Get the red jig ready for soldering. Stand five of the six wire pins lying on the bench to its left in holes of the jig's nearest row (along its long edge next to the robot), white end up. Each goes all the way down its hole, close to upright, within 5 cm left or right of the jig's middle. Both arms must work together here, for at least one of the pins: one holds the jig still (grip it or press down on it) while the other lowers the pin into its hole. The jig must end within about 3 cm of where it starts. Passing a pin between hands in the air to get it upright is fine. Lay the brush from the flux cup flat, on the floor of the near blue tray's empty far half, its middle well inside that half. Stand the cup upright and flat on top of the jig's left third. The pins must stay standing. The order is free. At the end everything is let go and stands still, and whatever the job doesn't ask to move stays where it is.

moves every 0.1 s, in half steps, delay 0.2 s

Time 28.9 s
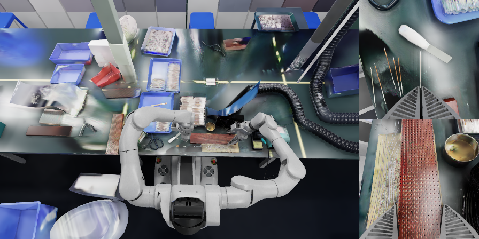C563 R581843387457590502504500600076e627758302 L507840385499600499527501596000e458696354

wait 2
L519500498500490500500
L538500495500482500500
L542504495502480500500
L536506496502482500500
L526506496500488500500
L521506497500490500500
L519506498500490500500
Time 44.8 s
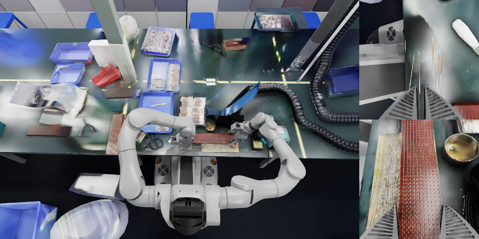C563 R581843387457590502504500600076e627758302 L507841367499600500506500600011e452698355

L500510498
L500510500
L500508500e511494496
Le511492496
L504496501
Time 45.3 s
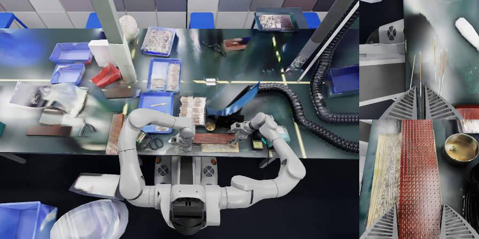C563 R581843387457590502504500600076e627758302 L506844366499600499506501600011e453699356

hold
hold
hold
hold
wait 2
L502504499
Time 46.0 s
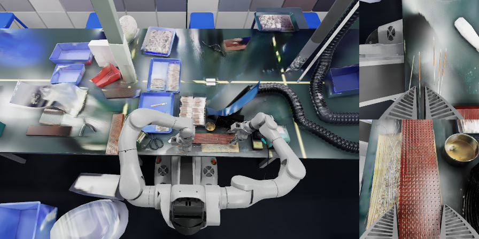C563 R581843387457590502504500600076e627758302 L507843366499600500506500600011e454698355

L502510499500498500500
L500512500
L500512500
L500510502
L500508502
L499506504
L499504504
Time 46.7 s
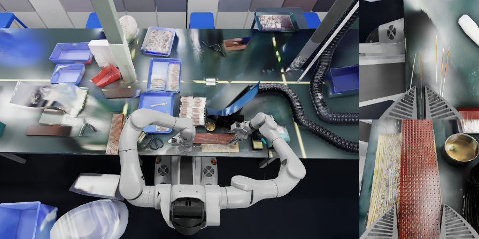C563 R581843387457590502504500600076e627758302 L507845366499600499505501600011e455699356

L499504504
L499504504
L499502504
L499502504
L499502504
L499502504
L499502504
L499502504
L499502504
L499502504
L499502504
L499502504
L499502504
L499502504
L499502506500500500495
L499502506500500500495
L499502506502500500495
hold
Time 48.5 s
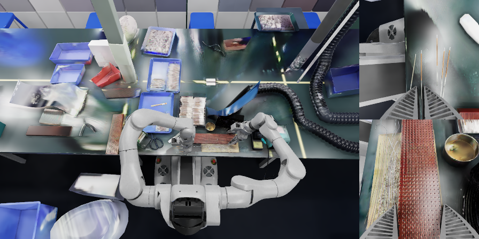C563 R581843387457590502504500600076e627758302 L507846366499600499505501600002e455700356

hold
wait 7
L498492501
L498482501
L498468500
L499460498
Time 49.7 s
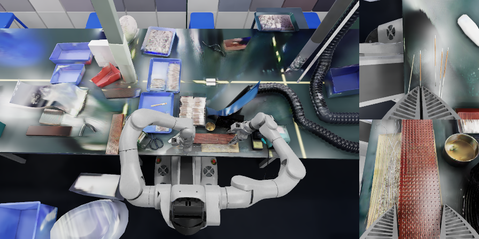C563 R581843387457590502504500600076e627758302 L507845367500600500505500600000e454699355

L499474498
L497490497
L497496495
L497496495
L499496496
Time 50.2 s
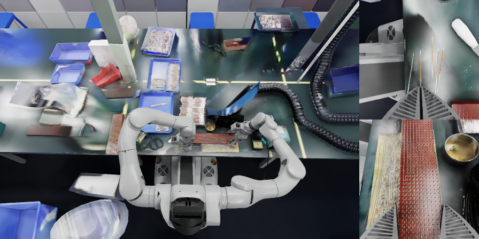C563 R581843387457590502504500600076e627758302 L507840367499600500505500600000e454696354

L499498496
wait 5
L511500515
L522500530
L527500541
L527500541
L527502541
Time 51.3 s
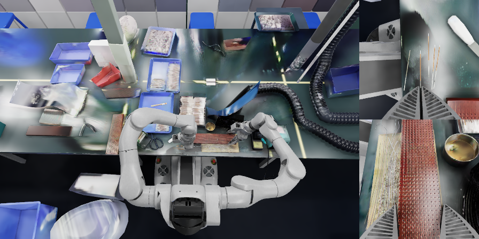C563 R581843387457590502504500600076e627758302 L510839371499600499504501600000e457696354

L528502539
L527502535
L523502532
L518504527
L510504517
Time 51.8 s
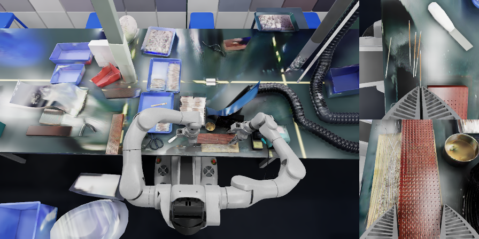C563 R581843387457590502504500600076e627758302 L517839379499600499504501600000e463698354

L507504514
L508506516
L508506516
L507506512500502500500
L504504509500502500508
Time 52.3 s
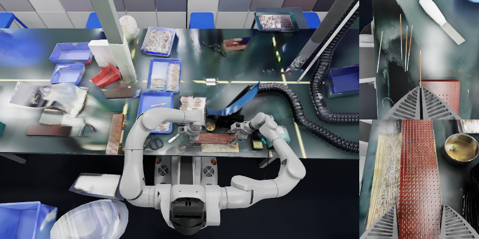C563 R581843387457590502504500600076e627758302 L519839382499600499504501600000e466699353

L503504507502502499508
L501504506502502499507
hold
hold
hold
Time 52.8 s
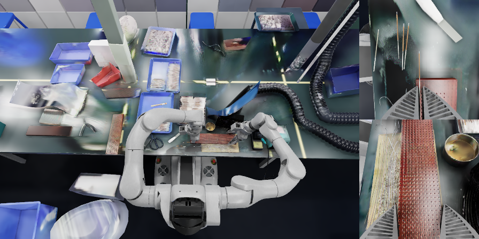C563 R581843387457590502504500600076e627758302 L520840383500600499505501600004e467700353

L503502503
L508502500
L510502500
L510500500
L508498500500500500496
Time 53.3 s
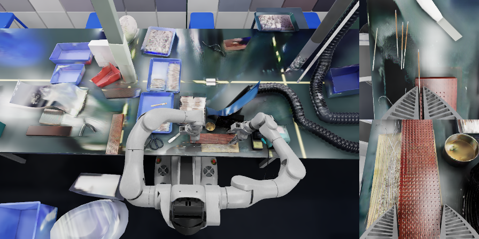C563 R581843387457590502504500600076e627758302 L520840383500600499505501600004e468700353

L504498499
hold
hold
hold
L502500500500500500508
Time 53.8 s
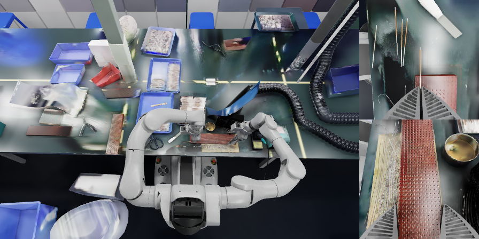C563 R581843387457590502504500600076e627758302 L521840383500600499505501600000e465700353

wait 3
L503474505505492487505
L508448508510484474500
L517446508510480467500
L529454507510480465500
L534460504510480465500
L535464500510482465500
L535466498510482465500
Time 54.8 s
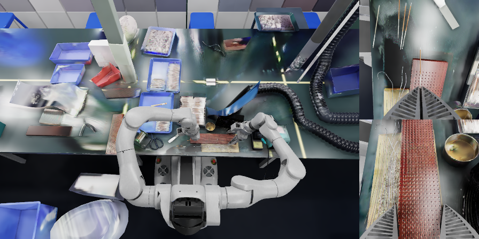C563 R581843387457590502504500600076e627758302 L527829385525596512489491599000e445697355

L534466496510480465500
L534468496510480465500
L534470494508480465500e426554493
L535474492508480465500e432564494
L531482491508480465500
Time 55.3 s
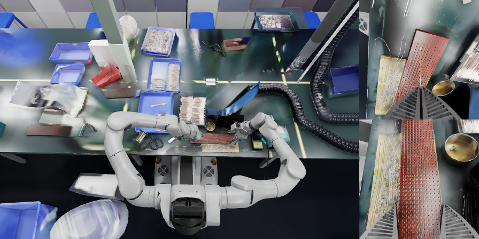C563 R581843387457590502504500600076e627758302 L536820386549583528470486594000e426704353

L534486487508480465500
L532492485508480467500
L533496481508482467500
L535500482508482465500
L536504480508480465500
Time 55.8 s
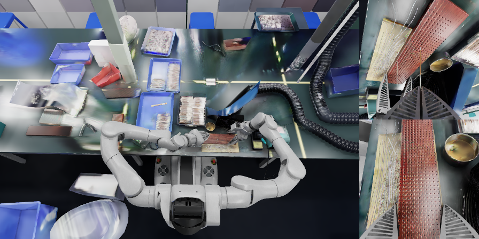C563 R581843387457590502504500600076e627758302 L545815385565561546451488586000e416722352

L535508475506480466500
L524512477501490480500
L519514482500492484500e509574488
L521506490505488481500e514582485
L518514484503488480500
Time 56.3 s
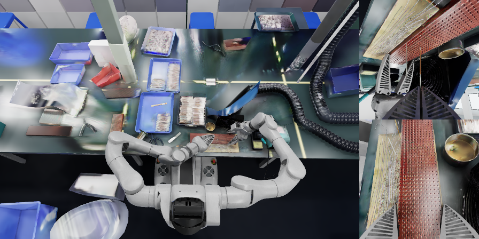C563 R581843387457590502504500600076e627758302 L552814383571540558438495578000e418744352

L511510486501492488500
L504516491
L505514497
L502514499
L503512497
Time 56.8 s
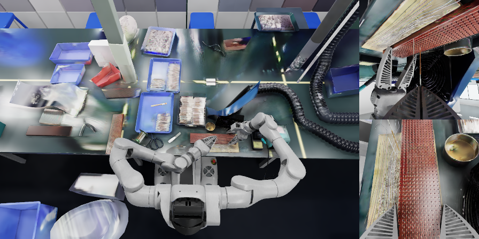C563 R581843387457590502504500600076e627758302 L555816381570533563433499574000e421755350

L503512497
L503510497
L500508498
L500506498e496512493
L500504498e496512493
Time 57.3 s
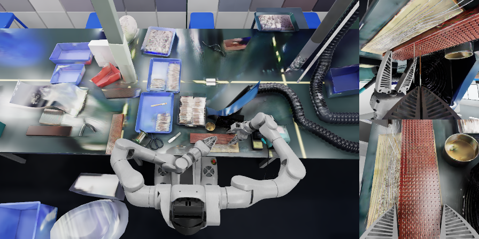C563 R581843387457590502504500600076e627758302 L555818381570533563433499574000e422757349

L497508497
L498504500
hold
hold
hold
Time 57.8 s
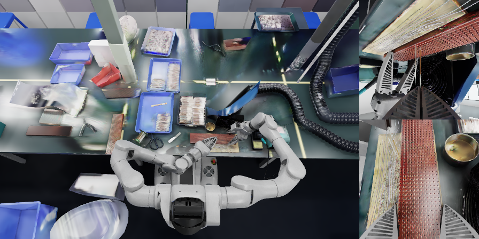C563 R581843387457590502504500600076e627758302 L555819380570533563433499574000e421758348

L498502501
L496504499
L496504499
L499506498
L499506498
L500506498
L500504498
L501502496
